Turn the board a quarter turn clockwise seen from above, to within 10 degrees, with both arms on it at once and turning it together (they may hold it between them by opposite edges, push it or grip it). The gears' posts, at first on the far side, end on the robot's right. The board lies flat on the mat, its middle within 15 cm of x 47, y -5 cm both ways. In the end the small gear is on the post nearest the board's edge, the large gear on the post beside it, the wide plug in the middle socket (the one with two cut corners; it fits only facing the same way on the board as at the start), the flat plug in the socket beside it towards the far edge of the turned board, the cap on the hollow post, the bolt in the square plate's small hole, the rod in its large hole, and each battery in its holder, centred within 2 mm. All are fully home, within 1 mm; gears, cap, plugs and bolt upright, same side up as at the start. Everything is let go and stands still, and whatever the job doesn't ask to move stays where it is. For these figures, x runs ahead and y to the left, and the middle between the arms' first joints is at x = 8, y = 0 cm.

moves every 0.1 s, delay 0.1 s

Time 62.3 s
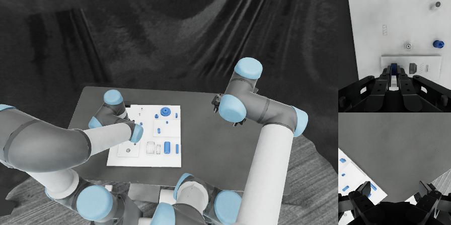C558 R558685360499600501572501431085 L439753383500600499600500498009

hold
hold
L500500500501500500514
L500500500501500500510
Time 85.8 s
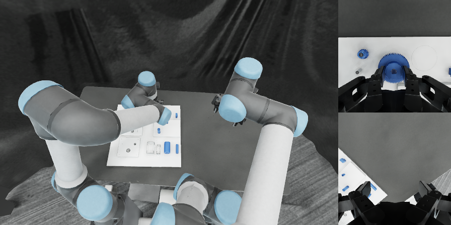C558 R558685360499600501572501431085 L471746411503599512600498497031

L441504491509500497490
L460503493506500498490
L476502496504500499490
L487500498
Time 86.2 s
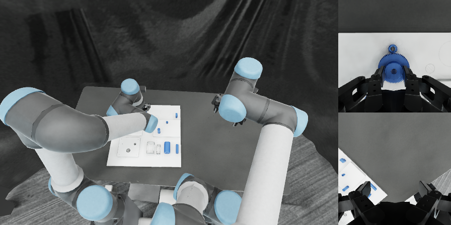C558 R558685360499600501572501431085 L458748409504598519600496497031

L494499499
L497498500
L499497500
L500497500
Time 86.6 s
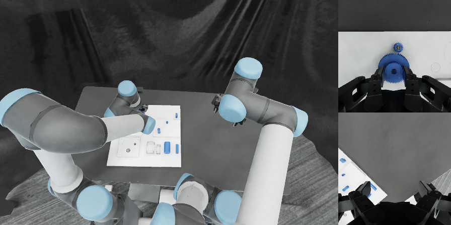C558 R558685360499600501572501431085 L456748408504598520600496497031

L500498500
hold
hold
hold
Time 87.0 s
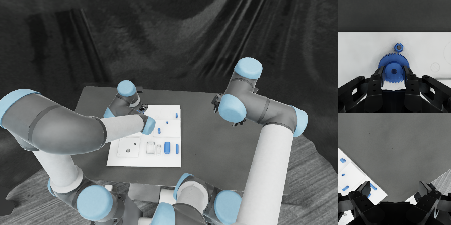C558 R558685360499600501572501431085 L456747409504598521600496497031

hold
L501503500
L501505500
L501506500
L500507500
L500506501
L501506502
L501505502495500501490
